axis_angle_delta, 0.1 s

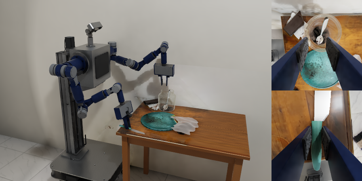R 345 -134 16, 25 -4 -97, -19 -98 -1, 18. L 506 262 236, 0 26 -97, 100 -1 -1, 33. Camera 947 -1614 875, -32 88 -34, 94 34 0

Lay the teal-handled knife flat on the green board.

right position: 0.0 -0.1 0.1; rotation: -0.60 0.78 0.14 0.2; gripper: 0.0
left position: 0.0 0.0 0.0; gripper: 3.2
